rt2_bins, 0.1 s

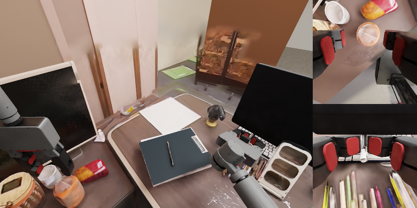R 710 -548 48, 58 -72 -38, -78 -63 0, 2. L 462 436 137, 2 1 -100, -2 -100 -1, 106. Base. Camera 132 -1 732, 80 1 -60, 0 -100 -1

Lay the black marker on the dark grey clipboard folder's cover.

0 123 136 131 133 132 129 255 128 128 128 128 128 128 0 128 128 128
